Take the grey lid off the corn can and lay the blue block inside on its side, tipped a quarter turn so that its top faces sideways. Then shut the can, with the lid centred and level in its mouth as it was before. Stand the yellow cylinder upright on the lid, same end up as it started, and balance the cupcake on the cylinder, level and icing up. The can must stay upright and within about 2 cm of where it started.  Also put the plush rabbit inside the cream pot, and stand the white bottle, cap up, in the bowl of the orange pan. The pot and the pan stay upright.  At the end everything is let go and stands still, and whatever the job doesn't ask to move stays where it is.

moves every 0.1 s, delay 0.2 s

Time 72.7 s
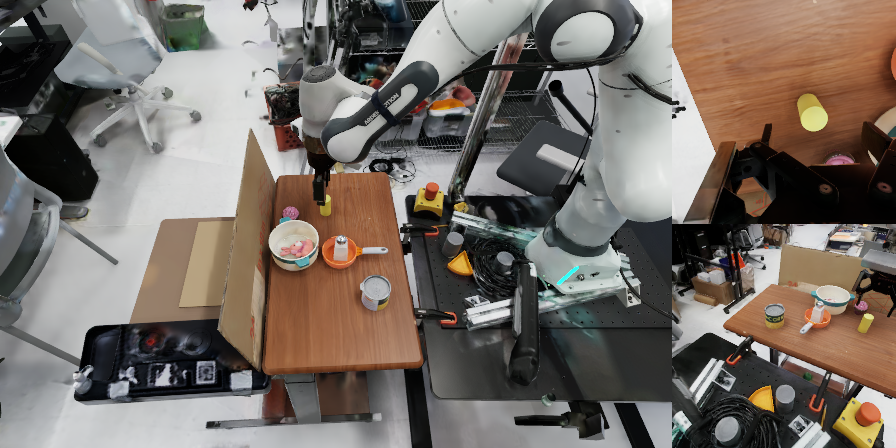C551 R497690428500600500486500401088e590558397

R502500499
hold
hold
hold
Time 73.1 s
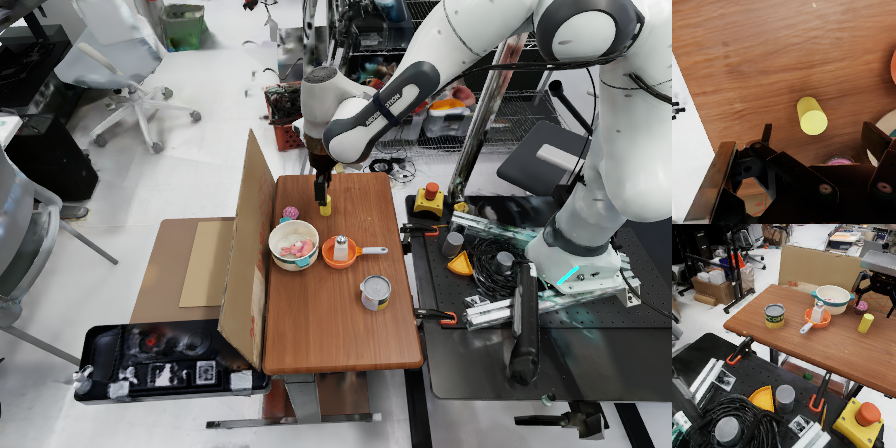C551 R497690428501600500486500401088e590558397

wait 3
R499510500
R499520500
R499526500
R498530500
R496524501
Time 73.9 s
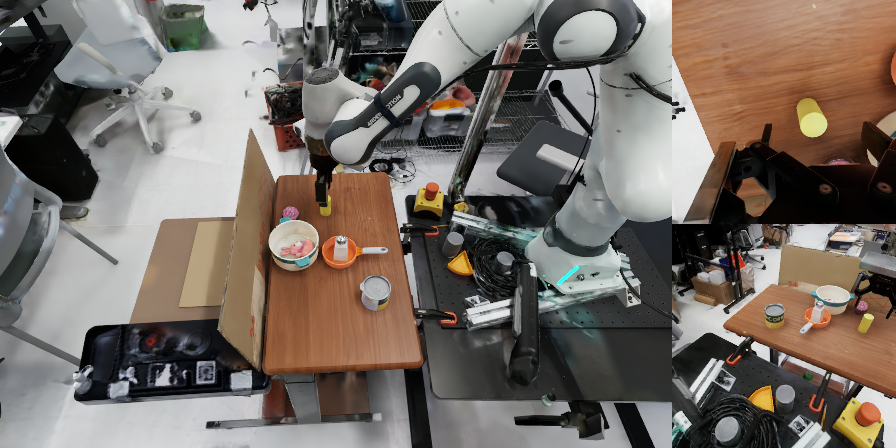C551 R498691427500600500486500401088e590558397

R495517501
R494510501
R494506501
R494505501
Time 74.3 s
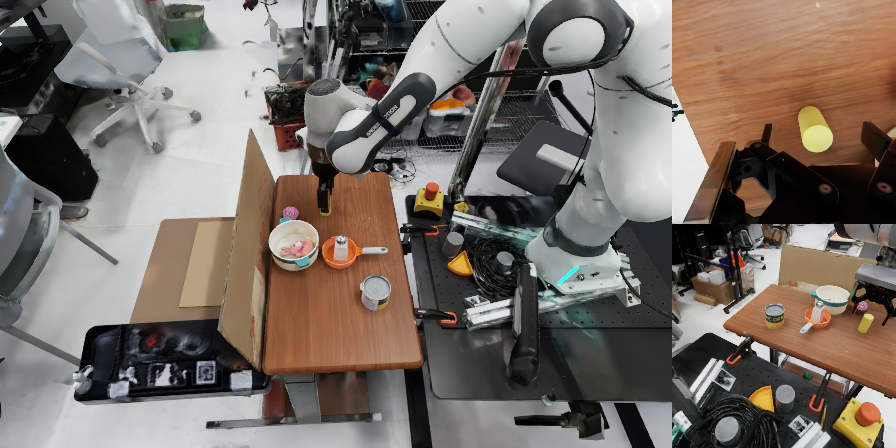C551 R499696427500600500486500401088e588560397

R494505501
R494505501
R495504500
R497503500
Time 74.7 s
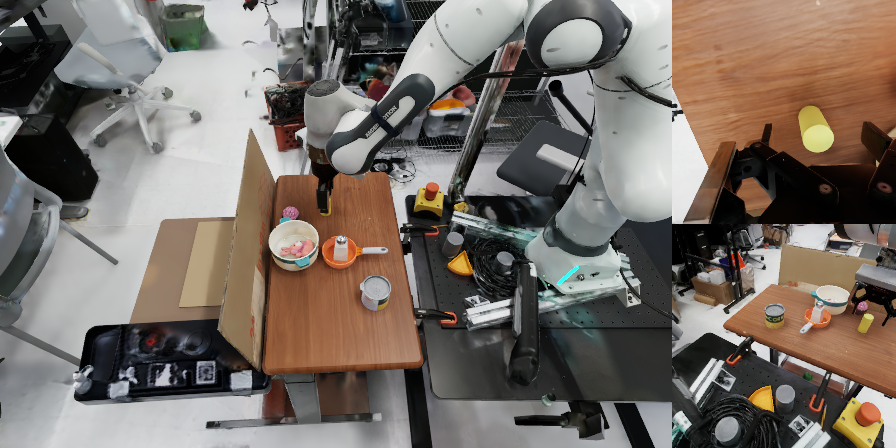C551 R498697427500600500486500401088e588561397

hold
hold
R501498499
R501498499
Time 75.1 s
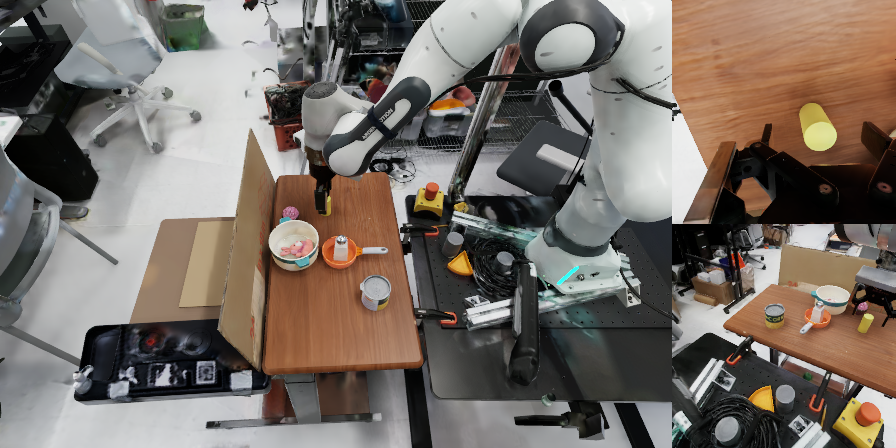C551 R497698428500600500486500401088e586562397

R502498500
R502498500
R502498500
R502498500
R502498500
R502498499
R502498499
R502498499500500500460
R502498499500500500460
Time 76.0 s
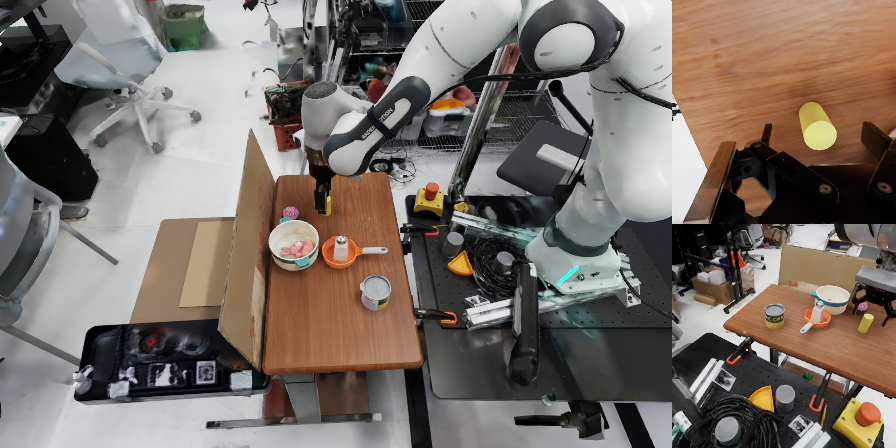C551 R497698428500600500486500401088e586562398

R502498500500500500460
R502499499500500500460
R502499499500500500460
R503500499500500500460
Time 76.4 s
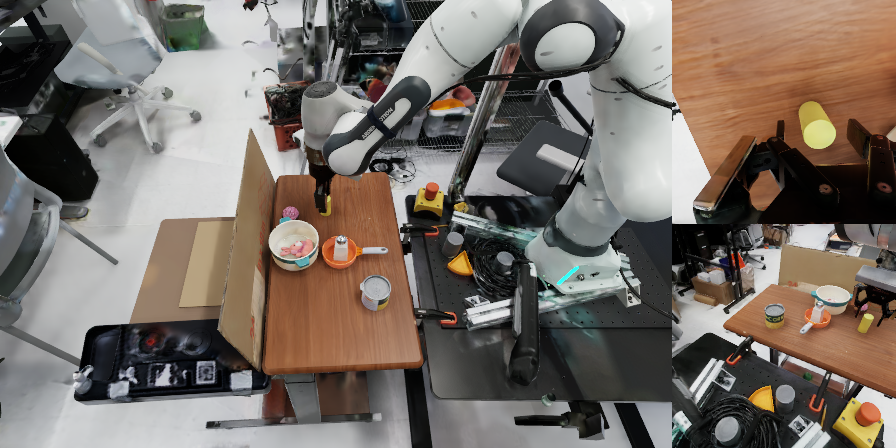C551 R497698428500600500486500401061e587562398

R503500499500500500460
R502500500500500500464
R501500500500500500470
R500500500500500500470
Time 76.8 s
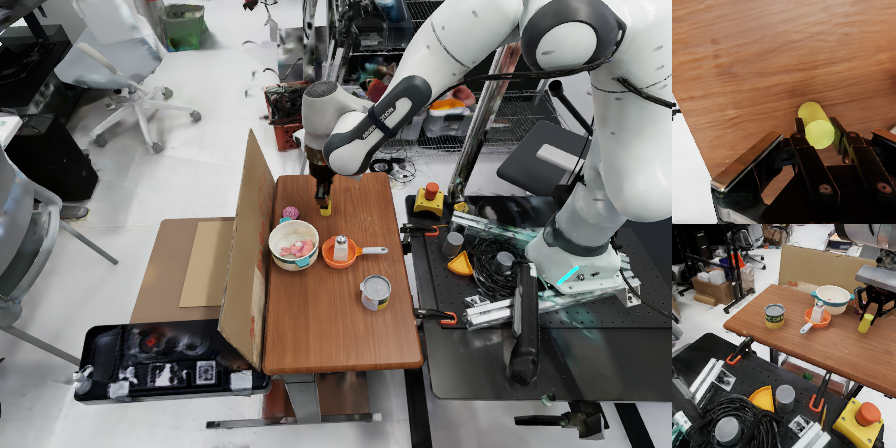C551 R497698427500600500486500401030e587561398

R500489500500500500470
R500479500
R504458491
R509441482500498500490
R519435463500496499490
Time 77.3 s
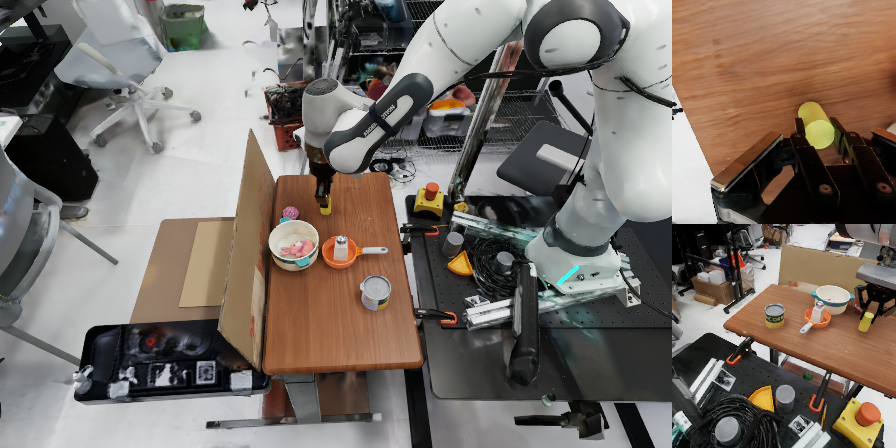C551 R497695427500600500486500401030e589560397

R528436447501494499490
R536449433501493499490
R541461427502492499490
R545474425503492499490
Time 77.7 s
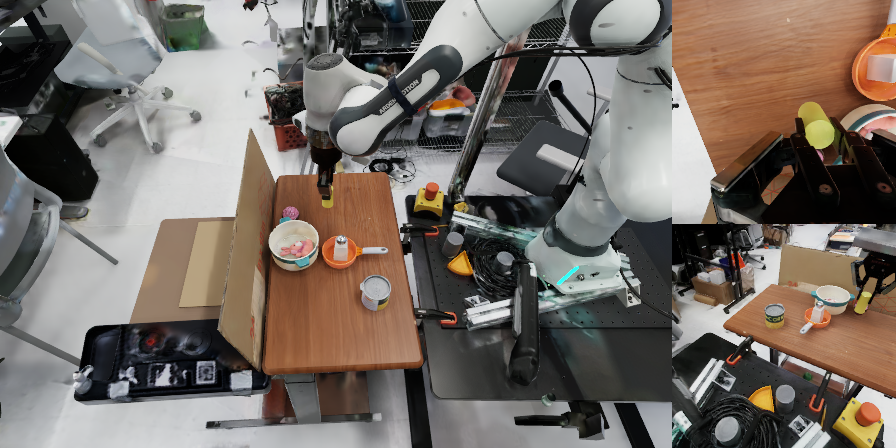C551 R500678417499600498490498401030e599551393

R545482426503491499490
R545486427503491499490
R542488428503491500490
R540495430504492500490
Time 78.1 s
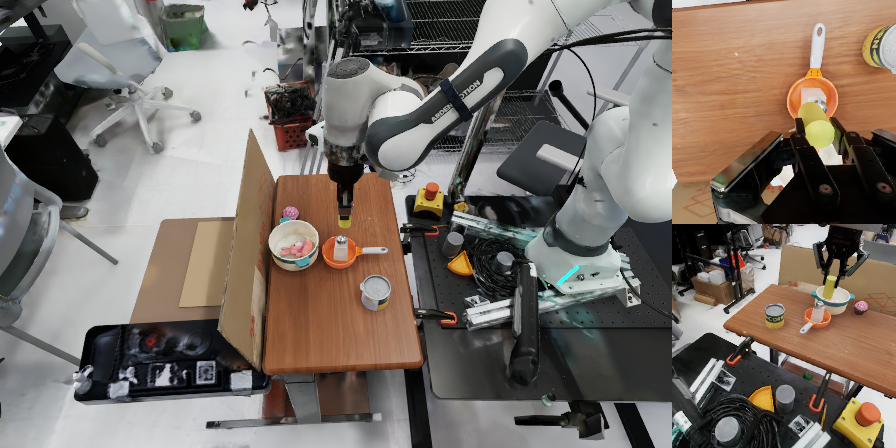C551 R511669391500600497499497400030e613543386

R538502430503492501490
R530517445503494501490
R521531458503495502490
R509534479502497502490
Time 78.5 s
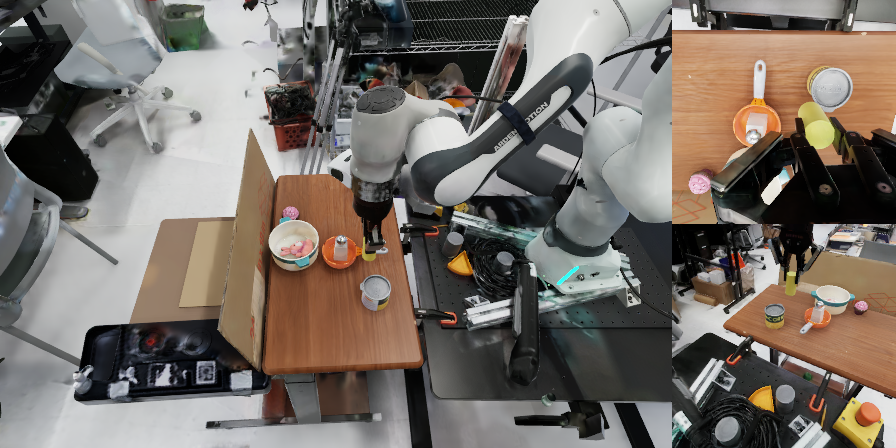C551 R524668367502600498509498400030e623540381

R500533492502499502490
R493523499
R489514501
R488508500
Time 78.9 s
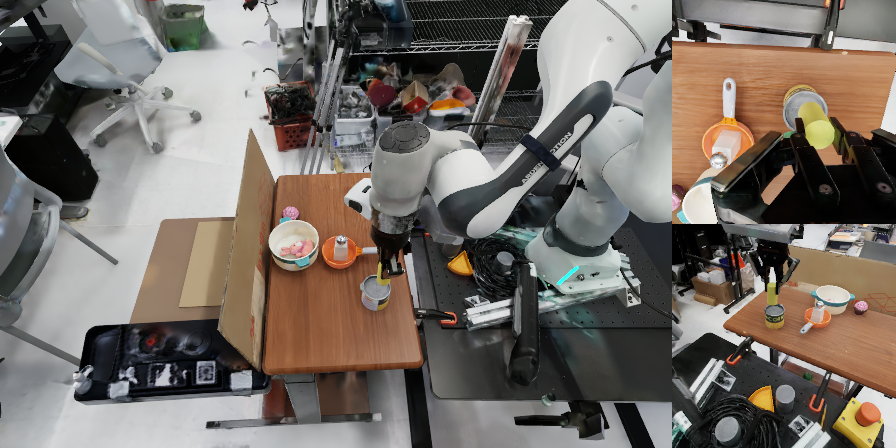C551 R530676359502600498512498401030e623540379

R488504501
R488503501
R488503501
R490504500
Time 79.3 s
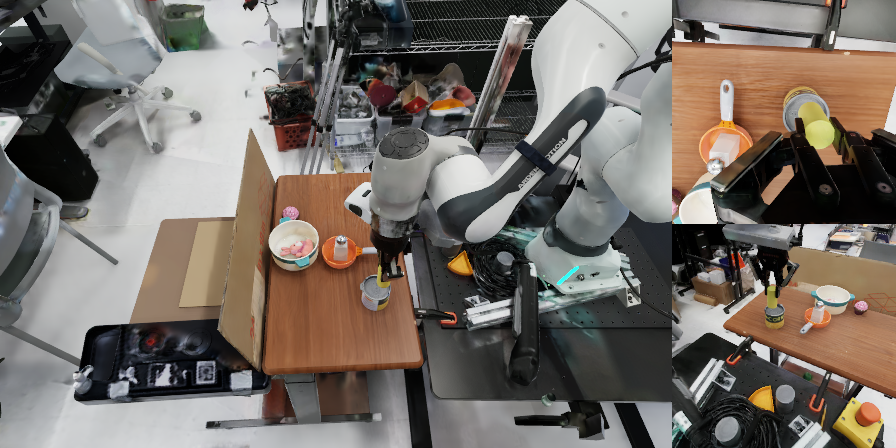C551 R530678359501600498512498401030e621541379

R492503500
R494503499
R496501500
hold
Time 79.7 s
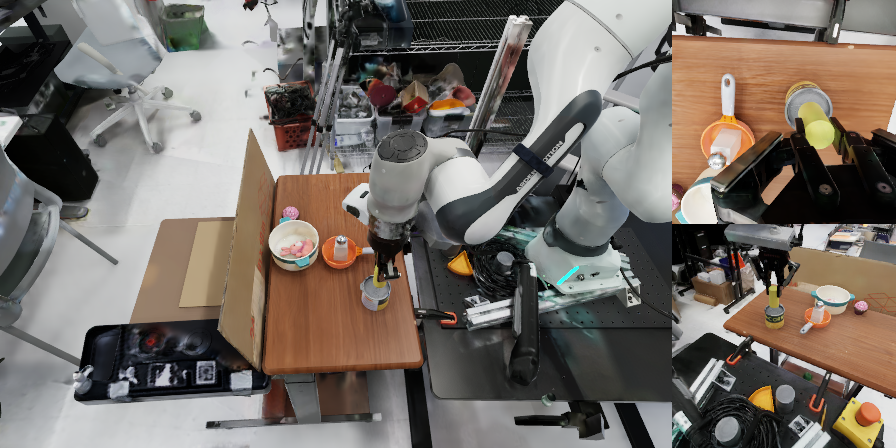C551 R528679359500600500512500401030e620541379

hold
hold
R502499500
R502499500
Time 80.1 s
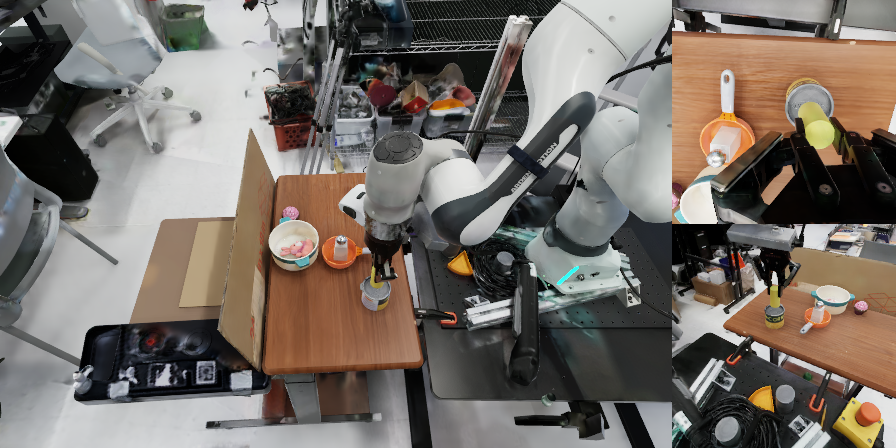C551 R527679359500600500512500401030e618542379

R502499500
R502499500
R502499500
R502499501
R502499501
R501507500
R501516500500500499490
R500520500
R500522500
R499518499
R498512499
